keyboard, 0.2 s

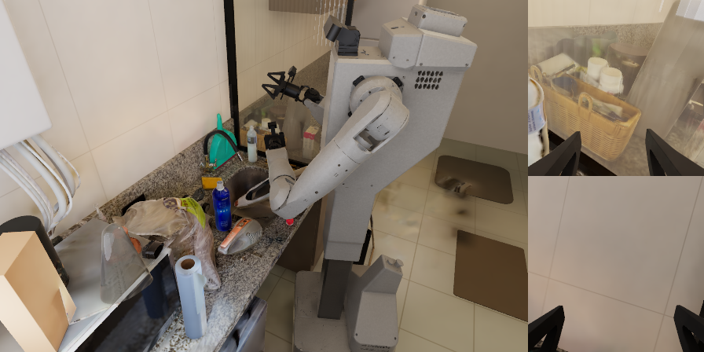R 15 475 1443, -93 -33 16, 25 -22 94, 89. L 55 800 1546, 1 9 100, 99 -17 1, 51. Camera 1244, 0 56 83, 100 0 0

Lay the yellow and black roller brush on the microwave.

L> a23 f19 w13 k4 q9 l10
